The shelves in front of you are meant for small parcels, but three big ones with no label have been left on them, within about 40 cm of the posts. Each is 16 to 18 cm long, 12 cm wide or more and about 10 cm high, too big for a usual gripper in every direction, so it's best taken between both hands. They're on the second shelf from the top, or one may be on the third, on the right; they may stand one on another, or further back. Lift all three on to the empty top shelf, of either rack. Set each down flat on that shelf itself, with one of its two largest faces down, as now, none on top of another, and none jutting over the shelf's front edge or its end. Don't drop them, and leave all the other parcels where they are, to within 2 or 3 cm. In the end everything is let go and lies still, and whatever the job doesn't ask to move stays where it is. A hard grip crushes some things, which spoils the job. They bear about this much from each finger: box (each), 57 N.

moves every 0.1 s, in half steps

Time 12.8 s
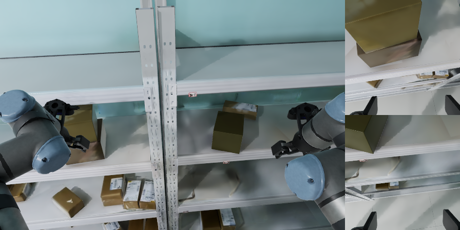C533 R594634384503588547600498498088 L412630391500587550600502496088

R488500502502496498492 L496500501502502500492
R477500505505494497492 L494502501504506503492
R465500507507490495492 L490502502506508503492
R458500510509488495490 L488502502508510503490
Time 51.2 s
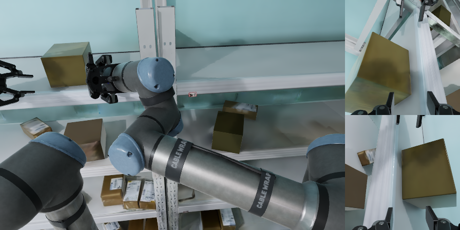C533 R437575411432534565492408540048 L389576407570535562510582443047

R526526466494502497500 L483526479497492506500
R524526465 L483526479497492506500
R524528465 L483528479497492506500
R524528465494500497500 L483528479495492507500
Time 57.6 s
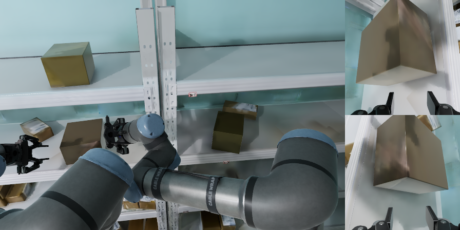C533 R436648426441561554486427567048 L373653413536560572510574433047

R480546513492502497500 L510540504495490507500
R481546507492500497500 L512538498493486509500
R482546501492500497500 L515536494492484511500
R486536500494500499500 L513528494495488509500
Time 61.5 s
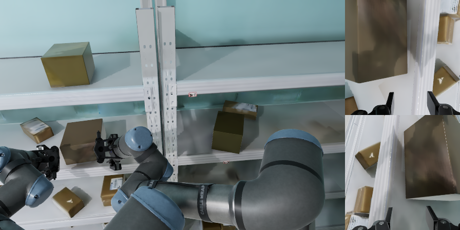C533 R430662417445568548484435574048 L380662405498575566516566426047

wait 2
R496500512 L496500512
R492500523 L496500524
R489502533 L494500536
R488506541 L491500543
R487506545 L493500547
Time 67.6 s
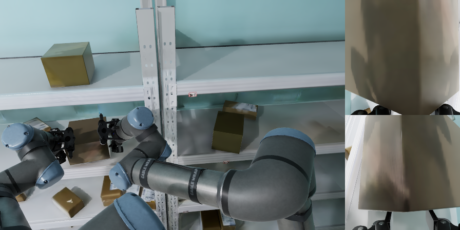C533 R430654431444569547482435574048 L389654419495575566518565427047

R527488468500492502500 L541488468
R527488468500492502500 L541488468500496498500
R527488468500492502500 L541488468
R527486468500494500500 L541488468502496498500
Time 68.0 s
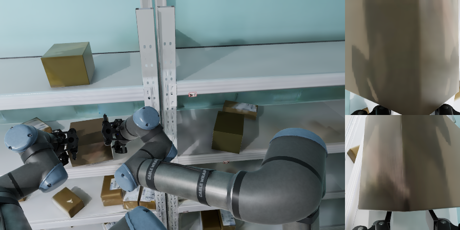C533 R434652428443568545480435573048 L393653415494575566520565427047

R527486468500494500500 L541486468
R527486468500494500500 L541486470502496500500
R527488468498494500500 L541488470
R527488468498494500500 L541488468
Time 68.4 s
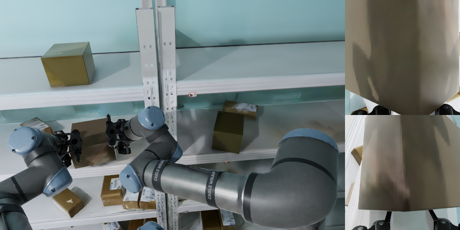C533 R437651425442569544479435573048 L397651411493575566521566428047

R527488468498494502500 L541488468500496498500
R527488468500494502500 L541488468
R527488468500494502500 L541486468
R527488468500492502500 L541486468500496498500
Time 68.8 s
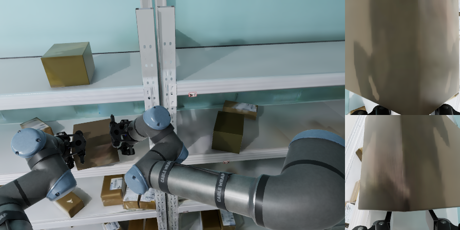C533 R441649422441569543478435573048 L401650407492575566523566428047

R527486468500492502500 L541486468
R527486468500492500500 L539488468
R527486468500494500500 L539488468500496498500
R527488468500494500500 L539488468
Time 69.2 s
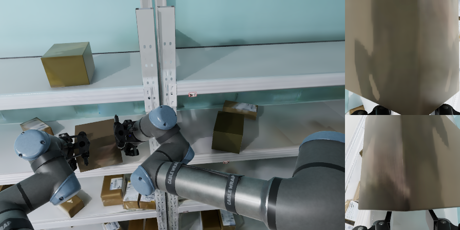C533 R445647419440568542476435572048 L405648403490575566524566429047

R527488468500494500500 L541488468
R527488468500494500500 L541488468500496500500
R527488468498494502500 L541488468
R527488468498494502500 L541486468
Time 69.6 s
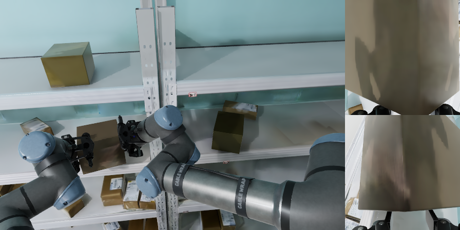C533 R449646415440569541475435572048 L409646399489575565525566429047

R527488468498494502500 L541486468500496498500
R527488468500494502500 L541486470
R527488468500492500500 L541488470
R527488468500492500500 L541488470500496498500
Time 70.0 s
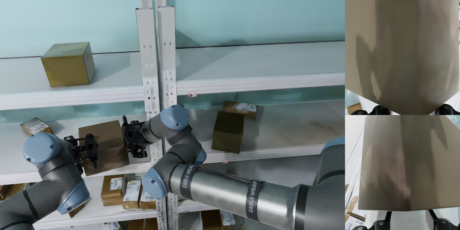C533 R453644412439568540474435571048 L413645395488575565527566429047

R528488466500492500500 L541488468
R528488466500494500500 L541486468
R528488466498494500500 L541486468500496498500
R527488468498494502500 L541486468
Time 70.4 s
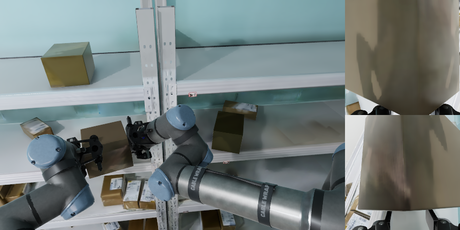C533 R457643409438569539472435571048 L418644391487575565528565430047

R525488467498494502500 L541486468
R525488467500494502500 L541484468502496500500
R525488467500494502500 L541484468
R525488467500492500500 L541484468
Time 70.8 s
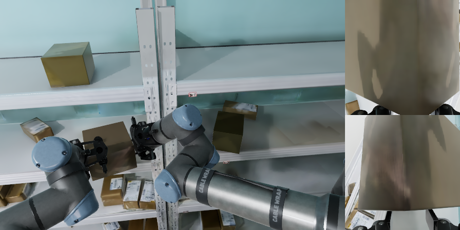C533 R461641406438568538471435570048 L422642387485575565529566431047

R527488468500492500500 L541484470500498498500
R528488466500492500500 L541484470500498498500
R528488466498494500500 L541484470
R528488466498494502500 L541484468500496498500
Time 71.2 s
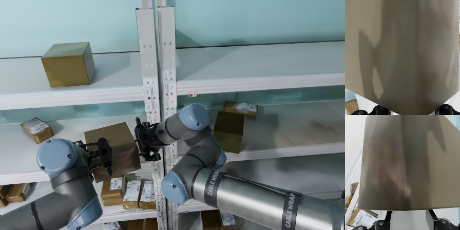C533 R464640402437569536469435570048 L426641384484575564531565431047

R527488468498494502500 L541484468
R525488467500494502500 L541484468
R527488468500494502500 L541484468502496500500
R527488468500494500500 L541484468
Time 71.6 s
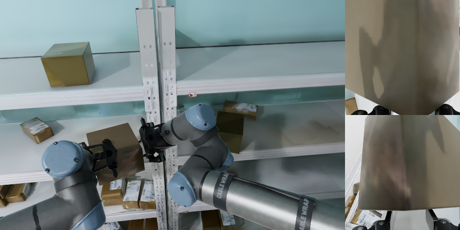C533 R468638399436568535469435569048 L430639379483575564532565431047

R527488468500492500500 L543484470
R527486468498492500500 L543484470500496498500
R527486468498492500500 L543484470
R527486468498494502500 L543484470
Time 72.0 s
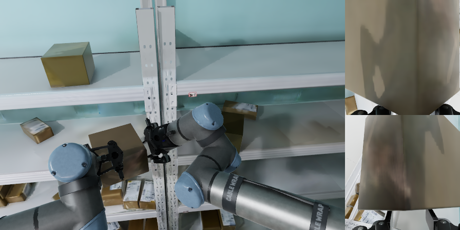C533 R472636396436569534467435569048 L434637376482575564533566432047

R527488468500494502500 L543484470500498498500
R525488467500494502500 L541484470502498498500
R527486468 L543482470
R527484468 L543480472
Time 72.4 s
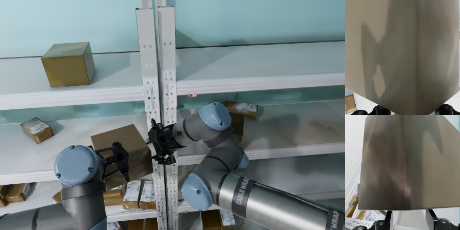C533 R476635393435568533466435568048 L438636372481575563534566433047

R529482468 L544478475500498498500
R529482470 L544478476
R531480470 L544478478
R533478473 L545476481
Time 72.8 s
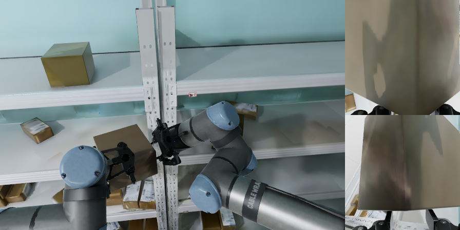C533 R480632390435568533466435568048 L442633368480575563535566433047

R532478475 L545474483
R532476475 L545472487502504500500
R532474477 L544470489
R532474479498500500500 L542470490
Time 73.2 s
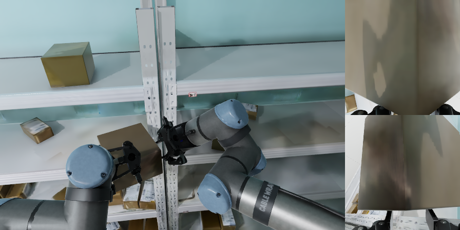C533 R485629387435568533466435568048 L447630366480575563535566433047

R531472481 L541468494500506498500
R531470483498502500500 L541468496500506498500
R531468485498504500500 L540466500500508498500
R531468485 L540466500500508498500
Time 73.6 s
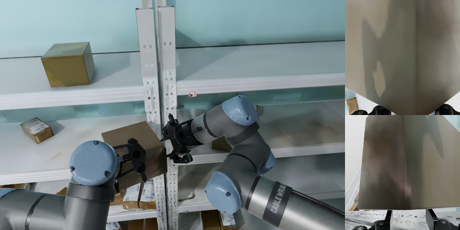C533 R488626386435569533466435568048 L450627365481575564534566433047

R530466487500506502500 L540464504500508498500
R530466488500506502500 L538462506500510498500
R530464490500508502500 L537462510500510498500
R530464492500508502500 L537462512500510498500
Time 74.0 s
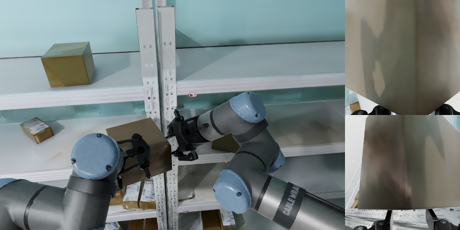C533 R493622385436568536469435569048 L454623366484575564531566431047

R530464492500508500500 L539462512500510500500
R530464492500508500500 L537462512500510500500
R530464492498508500500 L537462512500510500500
R528464492498508500500 L537462512500510498500
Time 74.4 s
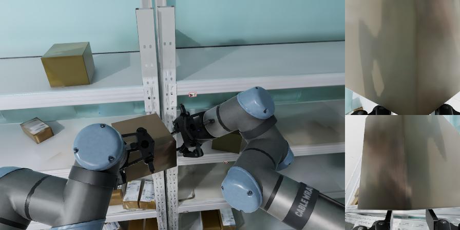C533 R497617384438568538472435571048 L458618367486575565528566430047

R528464492498508502500 L537462512500510498500
R528464492500506502500 L537462512500510498500
R528464492500506502500 L537462512500512498500
R527464494500508500500 L539460512500512498500
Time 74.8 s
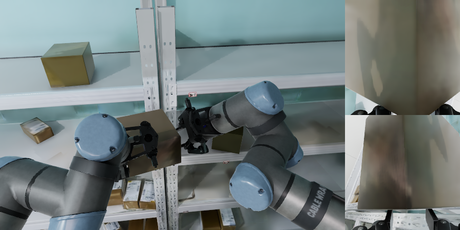C533 R501613384439568540475435572048 L461614368488575565526566429047

R527464494500508500500 L539460512500512498500
R529464494498508500500 L539460512500512498500
R527464494498508500500 L539460512500512498500
R528464492498508500500 L537462512500510498500
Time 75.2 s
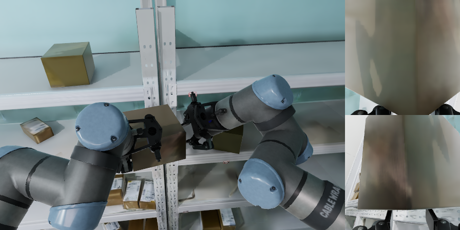C533 R505608384441568543477435573048 L464609369491575566523566428047

R528464492500508502500 L539462512500510498500
R527464494500508502500 L539462512500510498500
R527464494500508502500 L539462512500512498500
R527464494500508500500 L538460514500512498500
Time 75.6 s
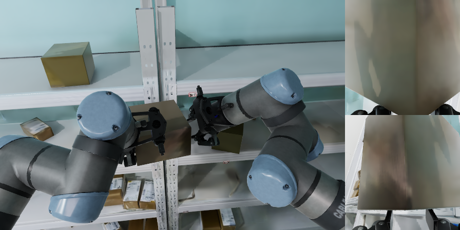C533 R509604383443568545481435573048 L468605370494575566520566428047

R527464494498508500500 L539460512500512498500
R527464494498508500500 L539460512500512498500
R527464494498508500500 L539460512500512500500
R527464494500508500500 L539462512500510500500
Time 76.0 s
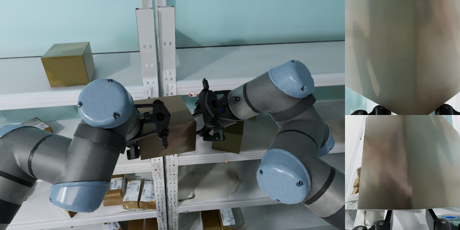C533 R513599383445568548483435574048 L471600372497575567517566427047

R527464494500508500500 L539462512500510498500
R527464494500508500500 L539462512498510498500
R527464494500508502500 L539462512498512498500
R525464494500508502500 L539462512498512498500
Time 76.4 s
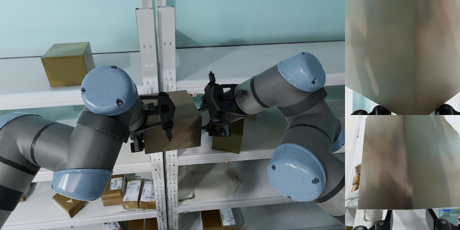C533 R517595382447568550486435575048 L475596373499575566514566426047

R525464494498508502500 L539462512500512498500
R527464494498508500500 L539460512500512498500
R527464494498508500500 L539460512500512498500
R527464494498508500500 L541460512500512498500
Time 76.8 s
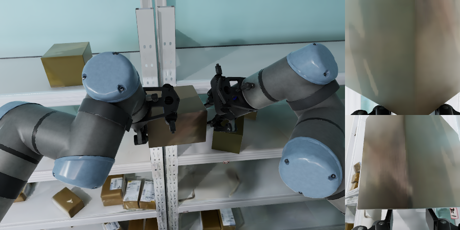C533 R521590382449568552490435575048 L478591374502575566511566426047

R527464496500508500500 L541460512500512498500
R527464496500508500500 L541462512500512500500
R527464496500508500500 L541462512500510500500
R527464496500508500500 L539462512500510500500
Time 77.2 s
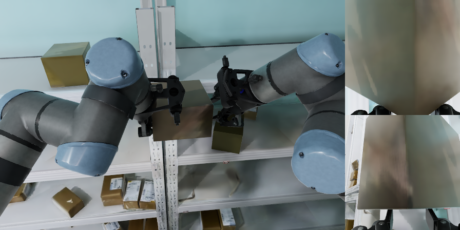C533 R525586382451568554492435575048 L482587376504575566508566425047

R525464496500508502500 L539462512500510498500
R525464496498508502500 L539460512500512498500
R525464496498508502500 L539460510498512498500
R525466496498508500500 L539460510498512498500
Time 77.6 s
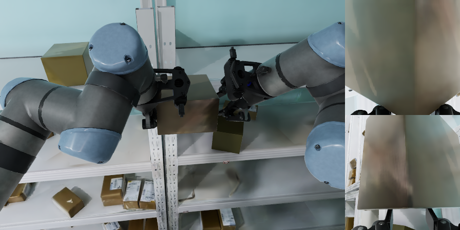C533 R529581381453568556496435576048 L486582377507575566505566425047

R525466496498508500500 L541462510498512498500
R525466498500508500500 L539462510500512498500
R525466498500508500500 L539462512500512498500
R525466498500508500500 L539462512500512498500
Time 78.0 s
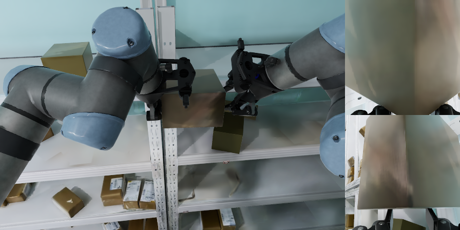C533 R533576381455568558499435576048 L490578379510575566502566425047

R525466498498508500500 L539462512500512500500
R525466498498508500500 L539462512500510500500
R523468497498508500500 L539462510500510500500
R524468502498508500500 L539464512500510498500
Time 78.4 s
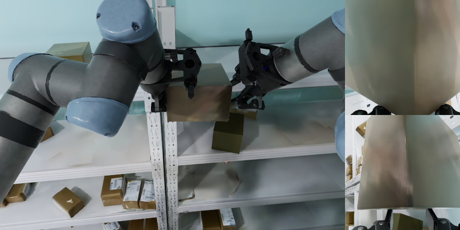C533 R536572380457568559501435576048 L493574380512575565499566425047

R524470504498508500500 L538464514498510498500
R523472508498508500500 L538466518498510498500
R522472512500506500500 L537466520498510498500
R522476518 L537470524500508498500
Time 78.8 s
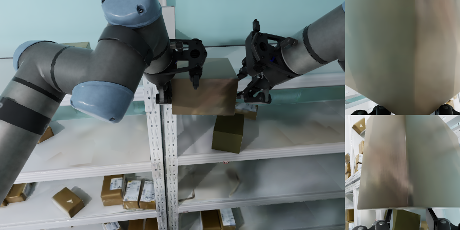C533 R540568381459568561505435576048 L497569382515575565496566425047

R521478521500504500500 L534472526500508498500
R518482527 L534476530
R517484533 L531478533
R517488537 L529484537
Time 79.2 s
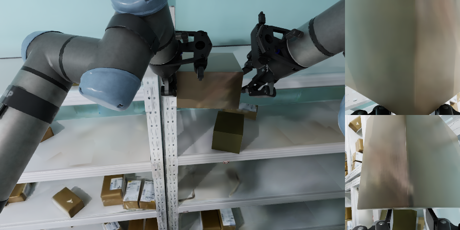C533 R544565384460568562506435575048 L501566386516575564495566425047

R514492543 L528488539500500500500
R511494544 L526490539
R509498546498496500500 L524494540
R507500548 L522496540500498498500
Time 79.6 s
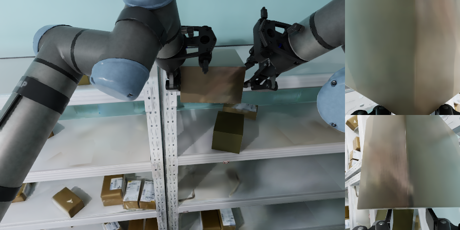C533 R546564388461568562506435575048 L503565390516575565495566425047

R506502550498494500500 L520498540
R504504549498494500500 L520500542500498498500
R504504549500494500500 L520500542500496498500
R504504549500494502500 L520500542
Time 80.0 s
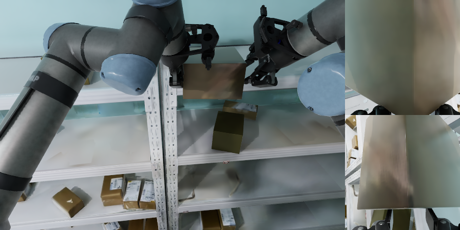C533 R548564394460568561504435576048 L505565395515575565496566425047

R504504549500492502500 L520500542
R504504549500492502500 L520500542500496498500
R504504549500492502500 L520500542
R504504549500494500500 L520500542
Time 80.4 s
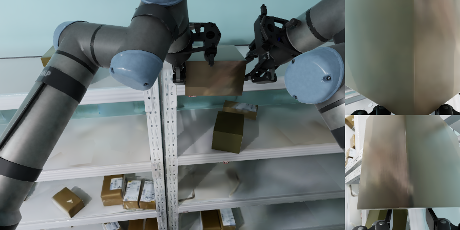C533 R549564400459568560503435576048 L506565400514575565497566425047

R504504549500494500500 L520500544500496498500
R504504549498494500500 L520500544
R504504549498494502500 L520500544
R504504549498494502500 L520500542500496498500
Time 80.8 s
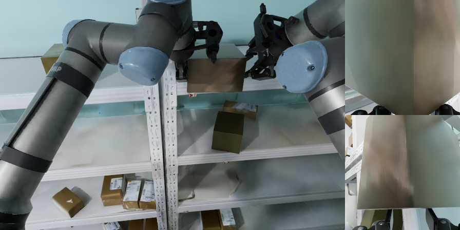C533 R551565406458568560502435576048 L508566405513575565499566425047

R504504549500492502500 L520500542
R504504549500492502500 L520500542
R504504549500492502500 L520500542500496498500
R504504549500494500500 L520500542
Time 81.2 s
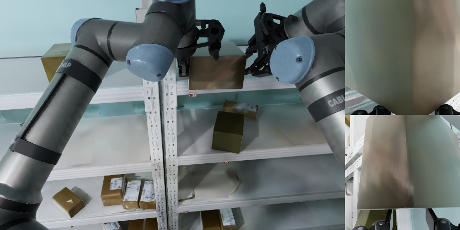C533 R552565412456568559500435576048 L509566410511575566500566425047

R504504549500494500500 L520500542500496498500
R504504549500494500500 L520500544
R504504549500494502500 L520500544500496498500
R504504549500494502500 L520500544
